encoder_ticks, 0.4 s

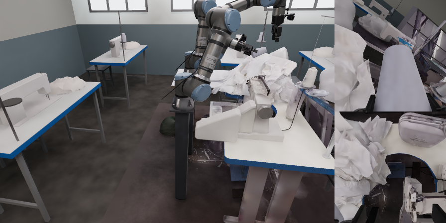R joints -47 -116 -50 -99 87 43, 604 59 514, 9 0 -100, 0 -100 0, 87. L joints -58 -96 -149 38 41 -18, 528 237 384, 89 -34 -29, -10 -79 60, 68. Camera 144 -1607 812, -17 86 -48, 98 18 -2
1518,724,1476,917,3035,2538,87,1389,959,354,2478,2510,1840,68

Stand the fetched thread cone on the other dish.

1518,724,1476,917,3035,2538,88,1334,894,387,2584,2510,1768,29
